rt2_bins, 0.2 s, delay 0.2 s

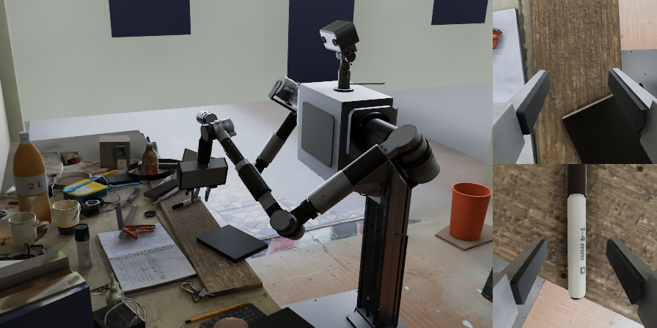R 518 -310 54, 33 16 -93, 45 -89 0, 44. L 552 -56 143, 0 -43 -90, -100 0 0, 43. Base. Camera 935 1501 849, -31 -89 -34, -94 33 0

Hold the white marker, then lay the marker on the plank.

0 128 128 122 128 128 128 145 128 128 128 128 128 128 119 128 128 128
